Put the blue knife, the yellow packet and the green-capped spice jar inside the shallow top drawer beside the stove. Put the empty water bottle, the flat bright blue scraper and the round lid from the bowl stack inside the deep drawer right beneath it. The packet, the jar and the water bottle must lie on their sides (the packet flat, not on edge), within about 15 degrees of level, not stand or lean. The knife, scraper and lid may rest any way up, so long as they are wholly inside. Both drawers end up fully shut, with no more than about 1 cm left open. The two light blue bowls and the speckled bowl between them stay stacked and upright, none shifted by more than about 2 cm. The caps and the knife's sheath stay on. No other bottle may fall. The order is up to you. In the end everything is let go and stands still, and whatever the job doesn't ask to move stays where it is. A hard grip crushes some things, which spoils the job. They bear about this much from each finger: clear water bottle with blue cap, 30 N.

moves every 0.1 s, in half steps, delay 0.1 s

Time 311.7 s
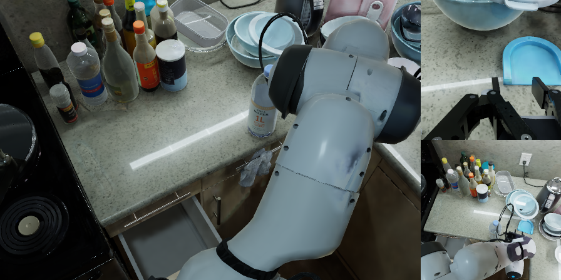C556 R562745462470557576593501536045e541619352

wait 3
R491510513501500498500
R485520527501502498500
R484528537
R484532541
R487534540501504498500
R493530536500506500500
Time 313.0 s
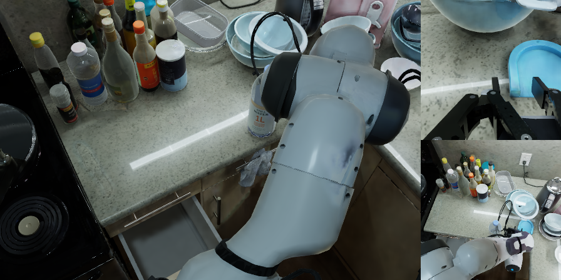C556 R558750469471557577594500535045e540625355

R497520525
R497516520
R498514516
R502510511
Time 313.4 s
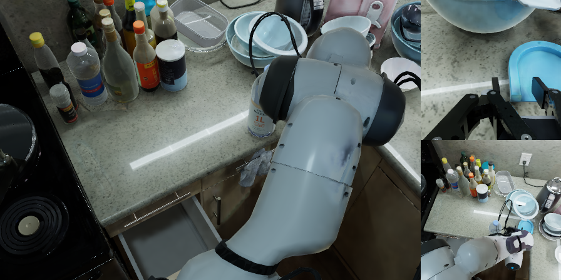C556 R558751471472557577594499535045e539627356

R503508510
R503506508499504502460
R502506507499504502460
R502506507499504502460
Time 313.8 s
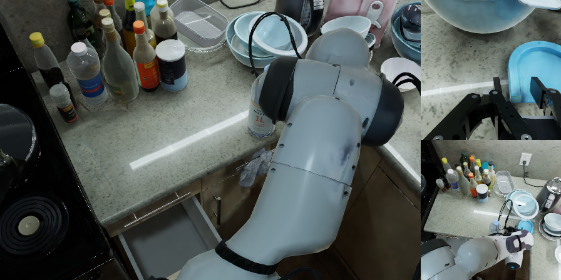C556 R558752472472557577594500534036e539628356

R500506504500502500470
R499504504500502500480
R499502502500500500488
R501502498498500499488
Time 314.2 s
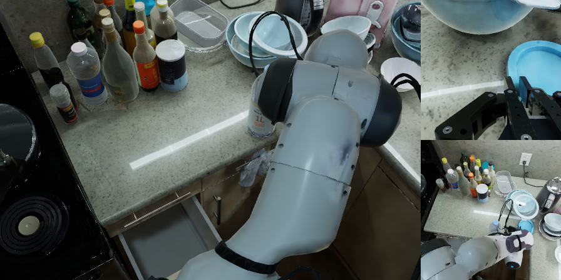C556 R558752473473557577594500533013e539629357

R501502498498500499488
hold
hold
hold
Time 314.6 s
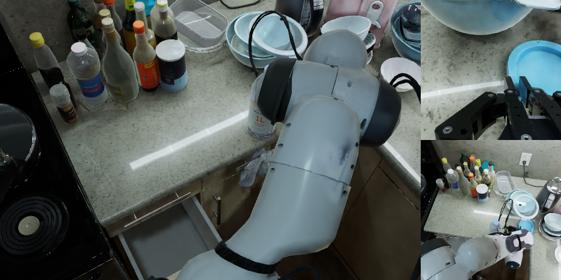C556 R558752473473557577595500533013e539629357

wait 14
R505482487
R511462478
R518450453498496499490
R522436431
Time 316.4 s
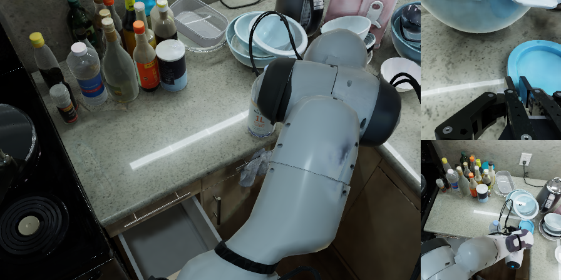C556 R559752472473558577594500533013e539629357

R517430429499494502490
R505420420497488501490
R491416413496480500490
R481412405493474502490
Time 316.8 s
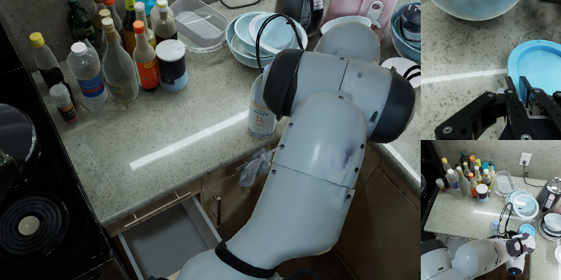C556 R565748463474563573594498535013e540620353

R475422422496478505490
R473422419494478504490
R471424414494476504490
R472422406490474503490
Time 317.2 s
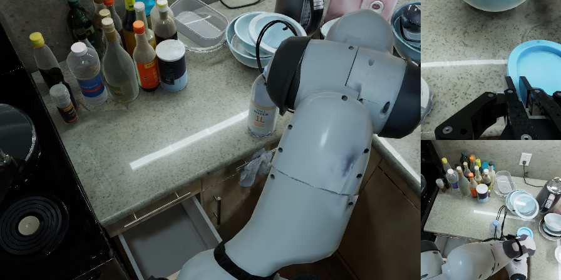C556 R565742452469568566589498545013e540610349

R473428421494480504490
R472424418494478504490
R469424413492476503490
R468422404490474503490
